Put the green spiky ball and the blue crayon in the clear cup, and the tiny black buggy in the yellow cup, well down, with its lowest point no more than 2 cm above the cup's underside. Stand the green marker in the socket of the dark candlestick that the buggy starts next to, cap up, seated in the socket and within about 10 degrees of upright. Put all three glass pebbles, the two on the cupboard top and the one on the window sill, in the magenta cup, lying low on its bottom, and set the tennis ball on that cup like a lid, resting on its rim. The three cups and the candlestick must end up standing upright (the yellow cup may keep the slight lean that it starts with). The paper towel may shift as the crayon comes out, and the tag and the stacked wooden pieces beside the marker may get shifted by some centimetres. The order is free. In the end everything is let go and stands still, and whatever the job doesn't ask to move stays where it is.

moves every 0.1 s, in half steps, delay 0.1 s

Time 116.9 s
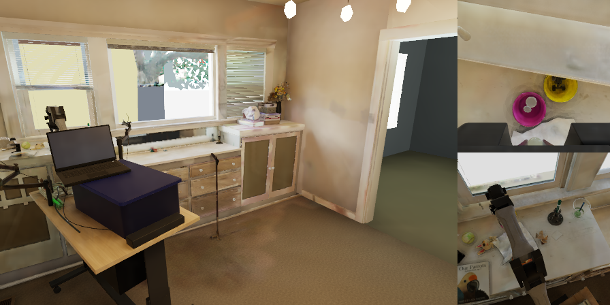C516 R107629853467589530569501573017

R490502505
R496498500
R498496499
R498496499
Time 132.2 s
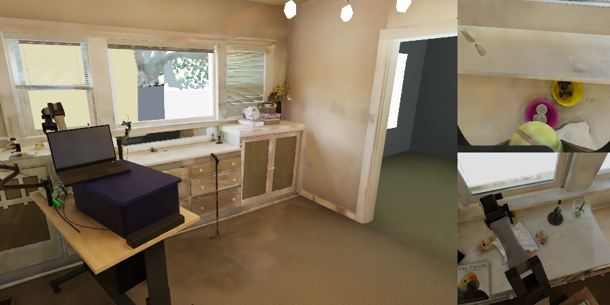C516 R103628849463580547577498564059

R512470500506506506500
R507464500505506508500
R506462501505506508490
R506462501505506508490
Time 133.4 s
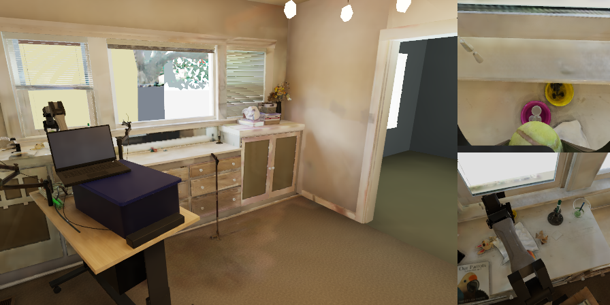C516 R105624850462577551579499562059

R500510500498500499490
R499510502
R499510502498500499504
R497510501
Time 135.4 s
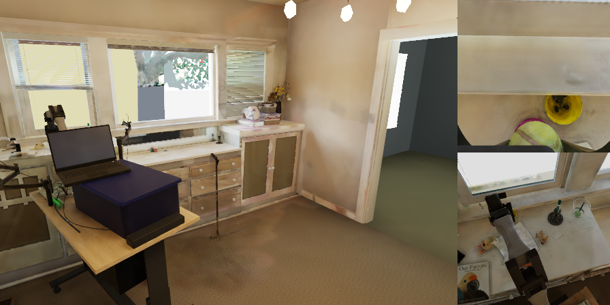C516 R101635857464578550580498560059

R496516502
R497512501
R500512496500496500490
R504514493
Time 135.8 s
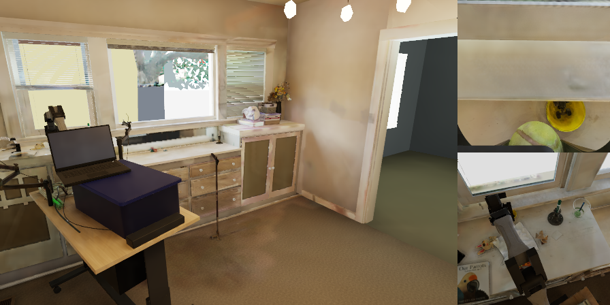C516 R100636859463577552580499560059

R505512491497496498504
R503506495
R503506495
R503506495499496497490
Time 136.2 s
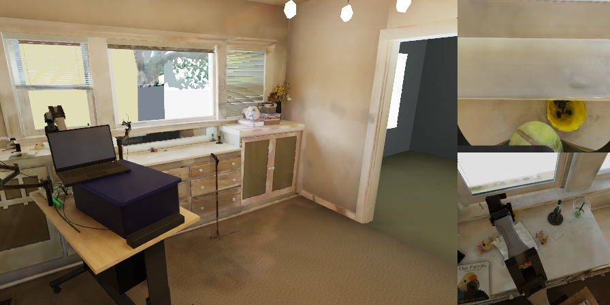C516 R100637859463577552580499560059

R503504495
R499500497500498500504
R498496499
R498496499
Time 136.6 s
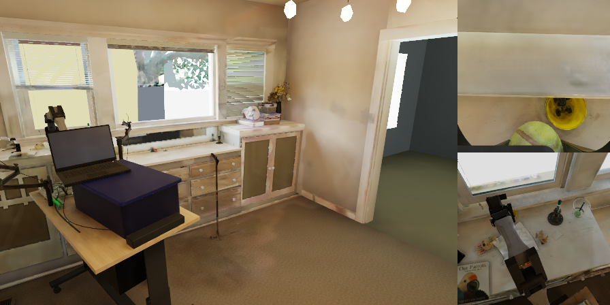C516 R101638858463578551579498561059

R500496500500500500490
R500496500
R500496500500500500504
R499496502
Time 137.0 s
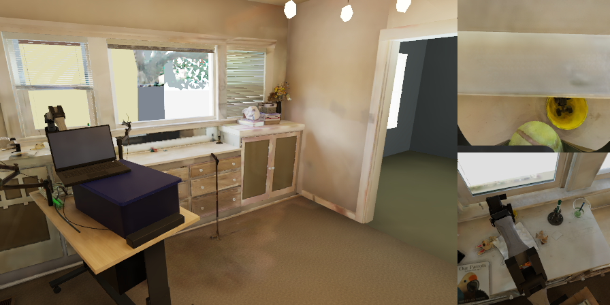C516 R101639858463578551579498561059

R500496500
R499494502500500500490
R499496502
R499494502502500501504
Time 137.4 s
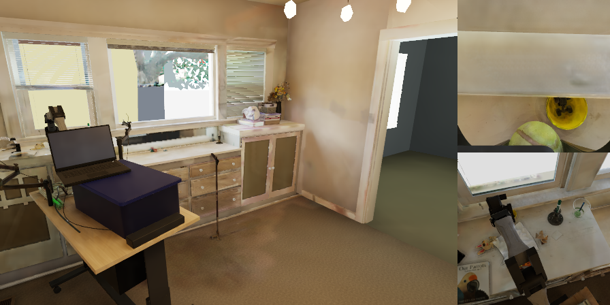C516 R101639858463578550579498561059

R499494502
R499496502
R497496501502500501490
R499496502
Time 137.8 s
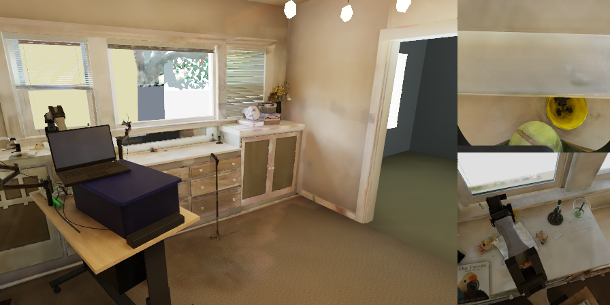C516 R101639858463578550579498561059

R499496502500500500504
R499496502
R499494502502500501516
R499496502502500501515
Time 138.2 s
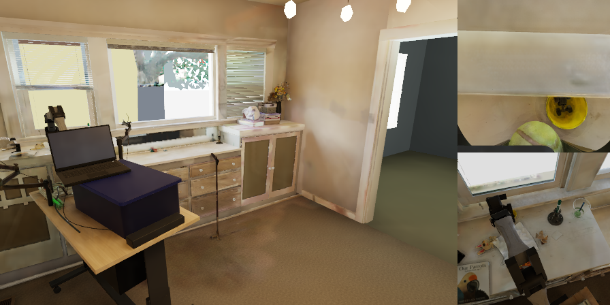C516 R101639858463578550579498561061

R499496502502500501510
R497496501
R497496501
R497496501
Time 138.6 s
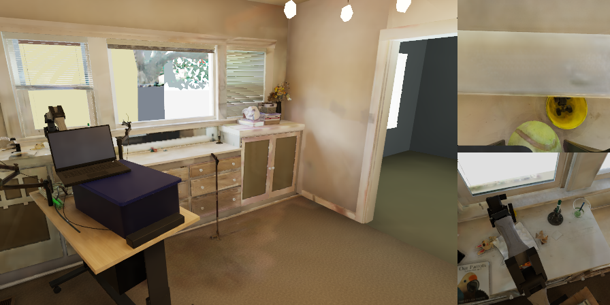C516 R101639858463578550579498561074

hold
R503486495
R507474488
R516448474
R523422463
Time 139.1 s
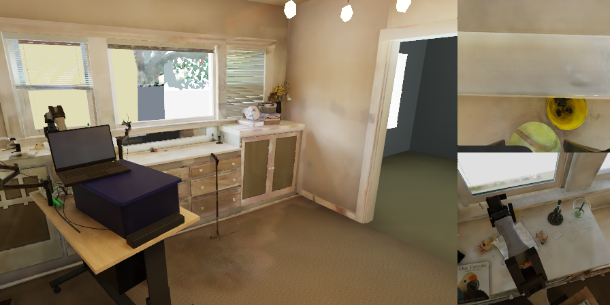C516 R101638858463578550579498561074

R529398452
R532388449
R531402446
R529418445
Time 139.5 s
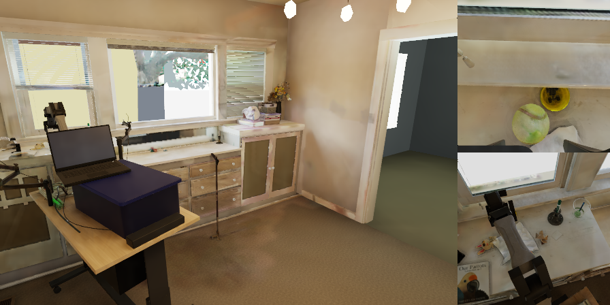C516 R106622853462577551579498561074

R520450453
R513474461
R508494472
R506504478495502497500
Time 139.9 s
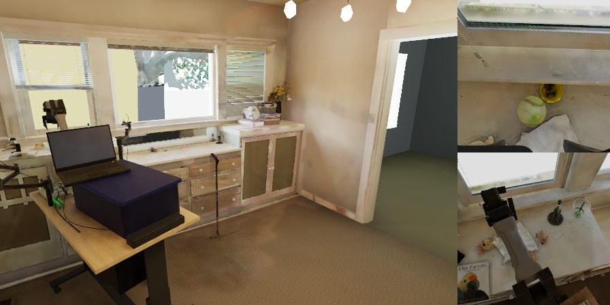C516 R108612848461576552579498562074

R507504481
R506504483
R504504482
R506502483
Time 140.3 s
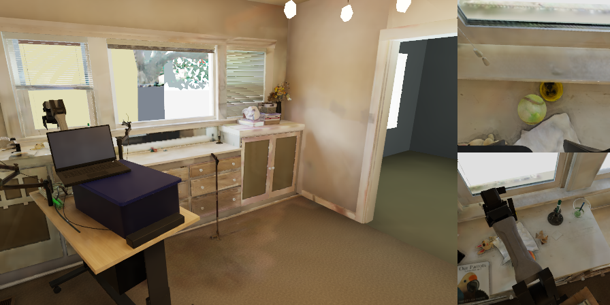C516 R109612848461577551579498562074

R502500485
R500496493
R502496497
hold
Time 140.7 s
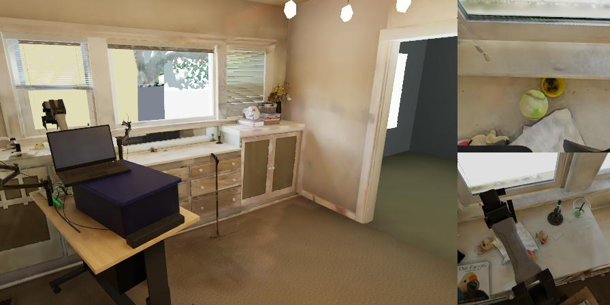C516 R109612846462578550579499561074

hold
hold
hold
hold
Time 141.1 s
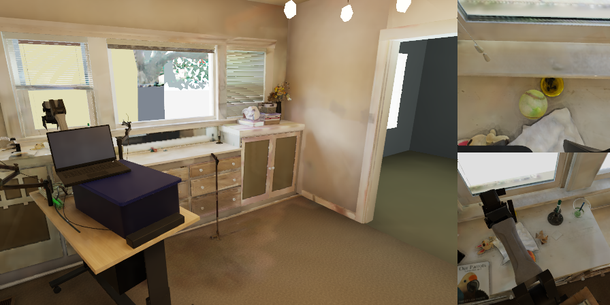C516 R109612845462578551579499561074

hold
hold
hold
hold
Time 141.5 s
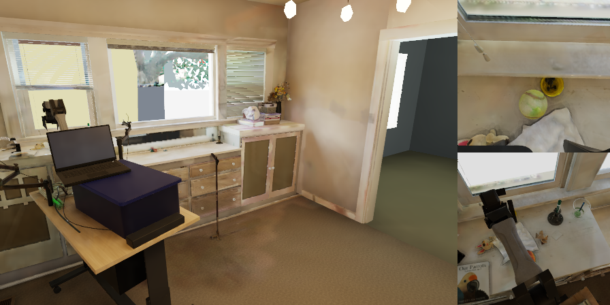C516 R109612845462578551579499561074

hold
hold
hold
hold
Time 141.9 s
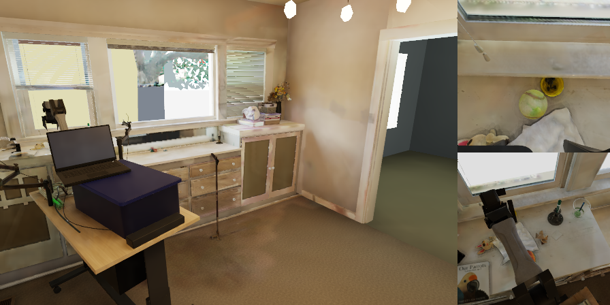C516 R109612845462578551579499561074

hold
hold
hold
hold
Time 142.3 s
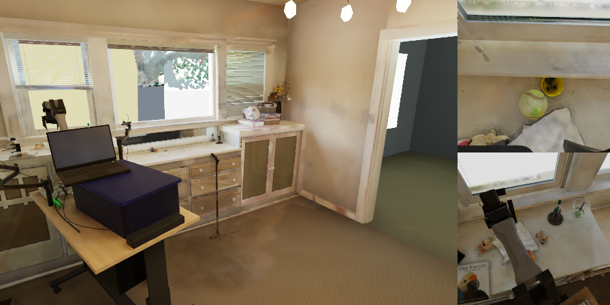C516 R109612845462578551579499561074

done
